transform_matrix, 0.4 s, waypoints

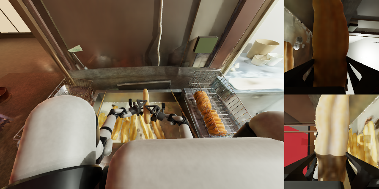R 473 34 239, 53 85 -1, -2 -1 -100, 71. L 521 38 236, 50 -87 -4, 8 0 100, 75. Base. Camera 63 63 841, 68 0 -73, -1 -100 -2
right matrix: 0.847 -0.016 0.531 0.473 -0.531 -0.007 0.848 0.034 -0.010 -1.000 -0.014 0.239; gripper: 0.071
left matrix: 0.865 0.080 0.495 0.521 0.497 -0.001 -0.868 0.038 -0.068 0.997 -0.041 0.236; gripper: 0.075
base: 0.000 0.000 0.000

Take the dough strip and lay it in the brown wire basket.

right matrix: 0.847 -0.014 0.531 0.474 -0.531 -0.004 0.847 0.034 -0.010 -1.000 -0.011 0.241; gripper: 0.090
left matrix: 0.867 0.084 0.492 0.519 0.494 -0.001 -0.870 0.036 -0.073 0.996 -0.043 0.234; gripper: 0.073
